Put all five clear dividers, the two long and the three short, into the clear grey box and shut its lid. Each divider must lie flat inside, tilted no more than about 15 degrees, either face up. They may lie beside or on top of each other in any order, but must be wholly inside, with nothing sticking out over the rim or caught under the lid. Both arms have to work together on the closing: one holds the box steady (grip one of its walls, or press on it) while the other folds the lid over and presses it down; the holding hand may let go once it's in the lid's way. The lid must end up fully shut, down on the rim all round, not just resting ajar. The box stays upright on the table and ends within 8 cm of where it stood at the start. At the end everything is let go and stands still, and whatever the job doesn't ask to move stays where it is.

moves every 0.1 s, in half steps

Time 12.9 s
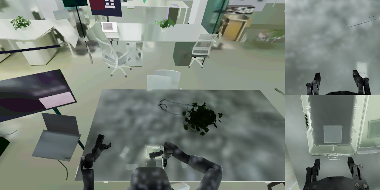C545 R553819358500600500497500600062e614726313 L427778387520558579597502475072e422764260

R574498502500494500500e541466478
R572498502500494500500e539464478
R576498504502494498500
R572500502500494500500
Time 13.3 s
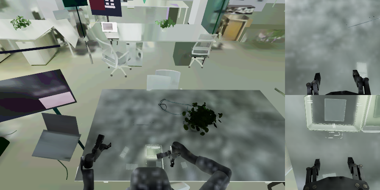C545 R568819358500600499492501600062e622721308 L427778387520558579597502475072e422764260

R572506502500492500500
R574512502502494498500
R574516500502494498500
R572518498500494500500
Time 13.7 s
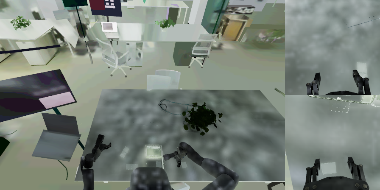C545 R583821358500600500486500599062e627718302 L427778387520558579597502475072e422764260

R572520500500494500500
R566520498
R544514497500498498500
R532518498500496498500
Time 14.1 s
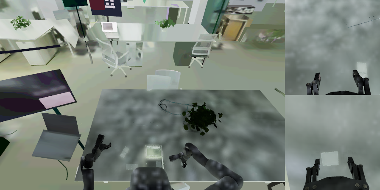C545 R594824358500600500483500599062e629716299 L427778387520558579597502475072e422764260

R524524501
R526524498498496500500
R518520499
R514516499
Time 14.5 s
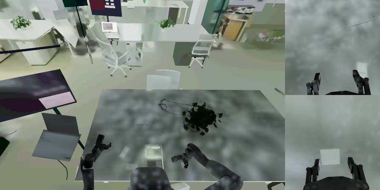C545 R598828358500600500481500598062e629717299 L427778387520558579597502475072e422764260

R510514497
R510512499500498500500
R508512500
R508512500500496500500
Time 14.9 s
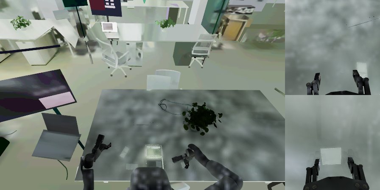C545 R600830358500600500480500598062e629718299 L427778387520558579597502475072e422764260

R508512500
R506508500
R502504500
hold
